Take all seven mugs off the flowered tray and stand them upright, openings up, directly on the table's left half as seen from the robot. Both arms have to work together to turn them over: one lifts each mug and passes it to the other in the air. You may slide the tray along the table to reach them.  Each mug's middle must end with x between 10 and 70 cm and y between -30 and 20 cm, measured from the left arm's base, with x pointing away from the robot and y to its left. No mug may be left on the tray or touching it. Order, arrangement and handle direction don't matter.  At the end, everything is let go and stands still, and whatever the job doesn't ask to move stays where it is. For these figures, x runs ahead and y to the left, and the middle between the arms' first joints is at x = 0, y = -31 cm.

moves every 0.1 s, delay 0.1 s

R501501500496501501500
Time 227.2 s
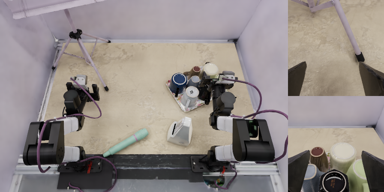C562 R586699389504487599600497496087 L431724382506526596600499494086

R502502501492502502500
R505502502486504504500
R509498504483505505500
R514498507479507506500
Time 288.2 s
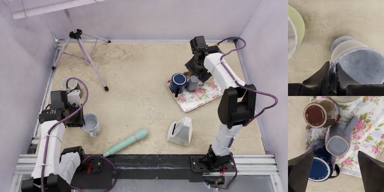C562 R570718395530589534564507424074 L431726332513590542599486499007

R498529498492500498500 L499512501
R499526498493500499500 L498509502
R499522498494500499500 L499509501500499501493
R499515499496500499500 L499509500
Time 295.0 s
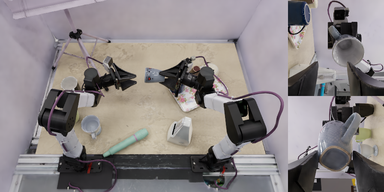C562 R520691377409501542500600498056 L491699379591502541501400503046

L500498502
L500498502
L500499501
R501502502
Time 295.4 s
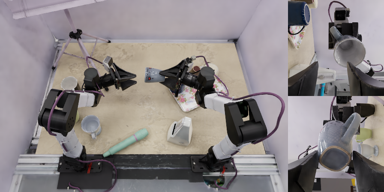C562 R520690376409500542500600499056 L491698379591502541501400503046

R501502502
R500502502
R500501502
R500501502
R500501501
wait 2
L508499501
L515497501
L525496501
L530498502
L531502504
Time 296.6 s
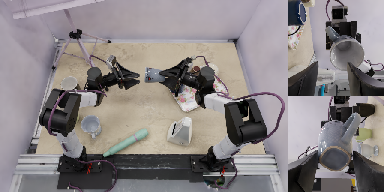C562 R520690376409501542500600499056 L498696378592501539500400501046

L530504505498497501500
L525505506498497501500
L521504505498497501500
L514504506498497501500
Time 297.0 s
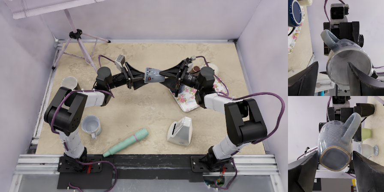C562 R520690376409501542500600498056 L507696378592501539501400501046

L510504505499497501500
L505504504499498501460
L502504504499498500460
L500503503499499500467
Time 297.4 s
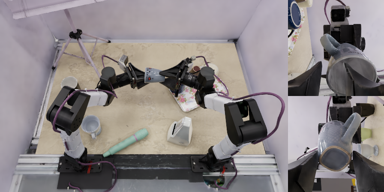C562 R520690376410501543500600499056 L510697379592502540501400502008

L500499502500499500492
L500499502500499500492
L500499502500499500492
R500501500499499500524 L500499502
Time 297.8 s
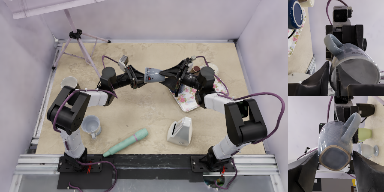C562 R520690376410501543500600498056 L510698379592502540501400503008

R500501500499499500524 L500499502
R500501501499500500523 L500499502
L500497500
L500495499
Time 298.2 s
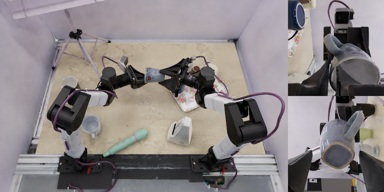C562 R520690376410501543500600498078 L510699380591504542502400504008

L500495499
L500495499
R505503501 L494493499
R509505501 L488492499
R515509502498502496500 L474490499502500503492
R520512502497504492500 L461488497502501508492
R516512499497503492500 L463488496501501507492
R514510500496504487500 L464494491501502513492
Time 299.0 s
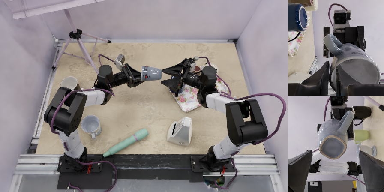C562 R525692378412506546503600494078 L502695382589506544506400502008

R514510503495506482500 L470505486499504518492
R519514511492509478500 L466517484496505524492
R526515518492511475500 L459518486497504526492
R531522521490513473495 L455521485497504527492
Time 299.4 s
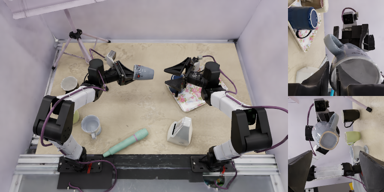C562 R528692381416520551517598489078 L493695382587522545524403500008

R534529520488513472495 L455526480496504528492
R534531517487512472500 L455529477495505528492
R535532517486512472500 L454528476494504527492
R535534518486512472500 L453526478495503527492
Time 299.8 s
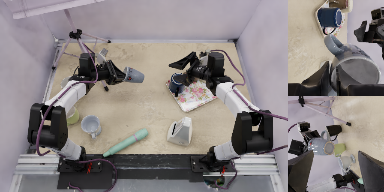C562 R537695388431543559537590478074 L480701380579544543549413500008

R536536518485513472500 L452524478496503527492
R537535517485512472500 L452523477496503527492
R538532517486512472500 L452521477496503527492
R539529517486512472500 L452520478496502527492
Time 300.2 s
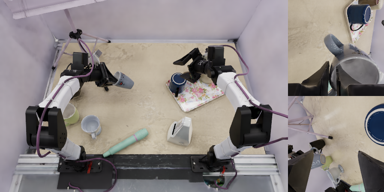C562 R546701395451563560553576462074 L467708378564564542570429501008

R540529516486513472500 L452519478496502527492
R540528516486513472500 L452518478496501527492
R541528515486513472500 L451517479497501527492
R541527515486513472500 L450516480497501527492
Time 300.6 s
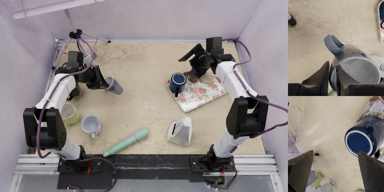C562 R555705403475578558562559448074 L454714375546579541586450501008

R540526514485512472500 L450515481497501527492
R530521506488508479500 L463510484497501519492
R527519503489507480500 L466510484497500518492
R524518499489506481500 L469509485497500516492
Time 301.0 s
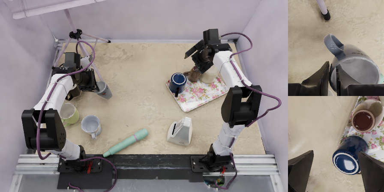C562 R564710408497586551565541436074 L443718374527587541596470500008

R522514504490506481500 L470510484498500516492
R519514504490506482500 L473513483497499515492
R516515499490506483500 L478515482496499513492
R514513496490505485500 L481517482495499512492
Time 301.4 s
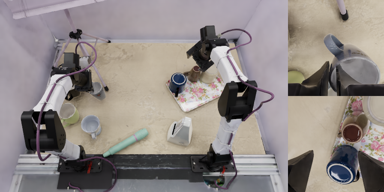C562 R569711411510588547566530431074 L436719373515589542599484499008

R513511495492505487500 L485516485496499510492
R512509496493505489500 L488515486497499508492
R510508496494504490500 L491513488497500506492
R509508497494504491500 L492512488497500506492
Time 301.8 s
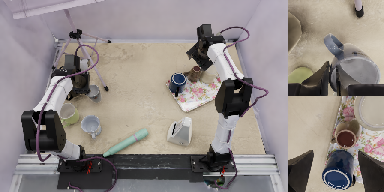C562 R572713412521588542565519427074 L431722372505591541600494500008

R507509497494504491500 L492511489498500506492
R507509496494504491500 L493513488498500506492
R506508495494503493500 L496512487497500504492
R505507494495502494500 L498509488497500502492
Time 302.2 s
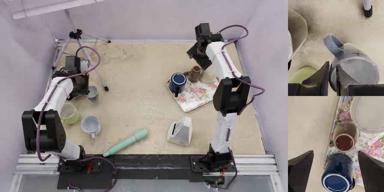C562 R572713413526588540565515425074 L430724372501591541600499500008

R505506495496502495500 L499506490
R504506495496502496500 L500506489
R503506496497501496500 L500506489
R502506496497501497500 L500506489
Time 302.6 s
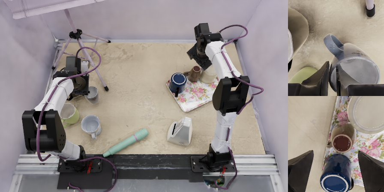C562 R573714412528588538564512424074 L429724371500591541600500500008

R501505497498500497500 L500505490
R501503498 L500503492
R501502499 L500501495
L500501497
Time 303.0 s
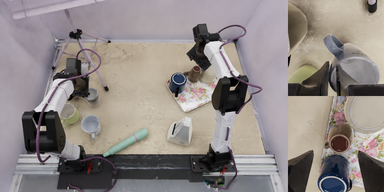C562 R573715412531588537564509424074 L429725369500592540600500500008

L500501498
L500501498
L500501498
L500501498
L500501498
L500501498
hold
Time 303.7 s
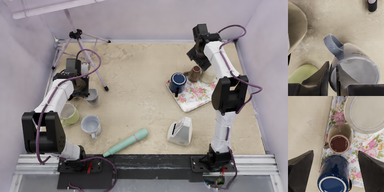C562 R574715412531588537564509424074 L429725369500592539600500500008

hold
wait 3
R500507499498500500500 L501505501502500500492
R500513499497500500500 L501510501504500501492
R500521498495500500500 L501514501505500501492
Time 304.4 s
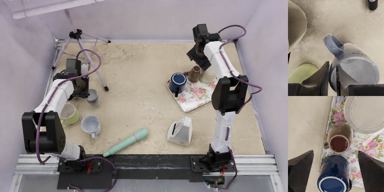C562 R574715411531588536564509424074 L429727368500593538600500500008

R500527497493500500500 L502513505508500501492
R500529498493500500500 L502507511509500501492
R500528499493500500500 L501503514509500501492
R500524500494500500500 L501501515507499501492
